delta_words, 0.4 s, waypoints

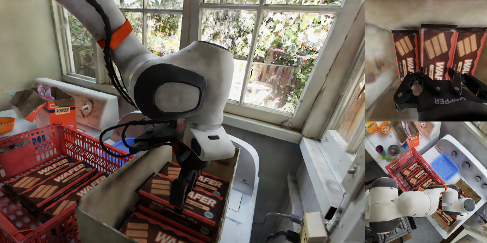R 42 339 327, -3 100 -1, 40 2 91, 75. Camera 482, 4 38 92, 99 -11 0

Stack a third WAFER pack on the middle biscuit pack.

R left 5 down 26 near 1 tipright 1 close 39
